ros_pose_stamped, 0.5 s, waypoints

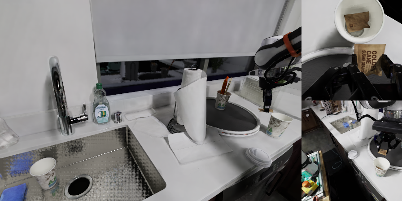R 531 -257 141, -23 -12 -97, -57 82 3, 44. Camera 140 560 468, 83 -36 -42, -37 -93 5
pose: {position: {x: 0.5305, y: -0.2569, z: 0.1414}, orientation: {x: 0.296, y: -0.947, z: 0.021, w: 0.127}}
gripper: {position: 0.0440}

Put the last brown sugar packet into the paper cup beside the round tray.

pose: {position: {x: 0.4804, y: -0.3078, z: 0.1603}, orientation: {x: 0.159, y: -0.957, z: 0.041, w: 0.239}}
gripper: {position: 0.0199}
